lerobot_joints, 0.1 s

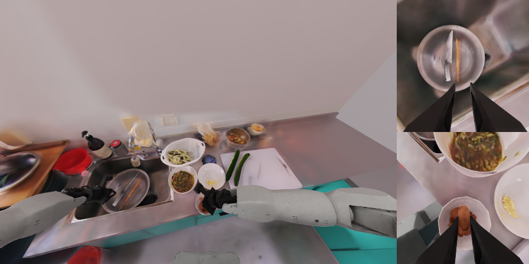R joints -49 -42 97 115 -75 -42 -31, 368 30 274, 25 39 -89, 85 -53 0, 22. L joints 22 87 -69 -92 74 17 7, 413 574 245, 41 -13 -91, -30 -95 0, 29. Torso joints -205. Base. Camera 153 61 998, 72 1 -69, 1 -100 0
{"right_j1.pos": -48.9, "right_j2.pos": -41.6, "right_j3.pos": 96.6, "right_j4.pos": 115.3, "right_j5.pos": -74.6, "right_j6.pos": -41.6, "right_j7.pos": -31.4, "right_grip.pos": 25, "left_j1.pos": 21.6, "left_j2.pos": 87.1, "left_j3.pos": -68.9, "left_j4.pos": -92.3, "left_j5.pos": 74.0, "left_j6.pos": 17.3, "left_j7.pos": 7.1, "left_grip.pos": 32, "t1.pos": -205.0, "forward.pos": 0.0, "left.pos": 0.0, "turn_left.pos": 0.0}

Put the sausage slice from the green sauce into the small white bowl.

{"right_j1.pos": -48.9, "right_j2.pos": -41.2, "right_j3.pos": 96.9, "right_j4.pos": 114.4, "right_j5.pos": -74.3, "right_j6.pos": -41.6, "right_j7.pos": -31.1, "right_grip.pos": 23, "left_j1.pos": 21.6, "left_j2.pos": 87.1, "left_j3.pos": -68.9, "left_j4.pos": -92.3, "left_j5.pos": 74.0, "left_j6.pos": 17.3, "left_j7.pos": 7.1, "left_grip.pos": 33, "t1.pos": -205.0, "forward.pos": 0.0, "left.pos": 0.0, "turn_left.pos": 0.0}
